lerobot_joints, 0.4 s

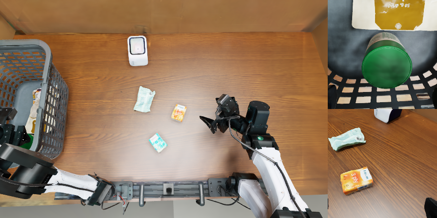R joints -5 61 27 -8 -42 -32, 288 -160 150, 62 62 -48, 71 -71 0, 96. L joints 60 110 102 -83 2 60, 190 554 166, 2 -2 -100, 1 -100 2, 87. Camera 37 40 896, 32 -3 -95, -3 -100 2
{"right_j1.pos": -4.8, "right_j2.pos": 60.7, "right_j3.pos": 27.0, "right_j4.pos": -8.5, "right_j5.pos": -42.5, "right_j6.pos": -31.7, "right_grip.pos": 97, "left_j1.pos": 60.0, "left_j2.pos": 110.0, "left_j3.pos": 101.9, "left_j4.pos": -82.5, "left_j5.pos": 1.8, "left_j6.pos": 60.0, "left_grip.pos": 88}

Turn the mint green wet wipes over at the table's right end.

{"right_j1.pos": -4.8, "right_j2.pos": 60.7, "right_j3.pos": 27.0, "right_j4.pos": -8.5, "right_j5.pos": -42.5, "right_j6.pos": -31.7, "right_grip.pos": 98, "left_j1.pos": 55.5, "left_j2.pos": 99.4, "left_j3.pos": 119.3, "left_j4.pos": -89.3, "left_j5.pos": 10.3, "left_j6.pos": 53.8, "left_grip.pos": 93}
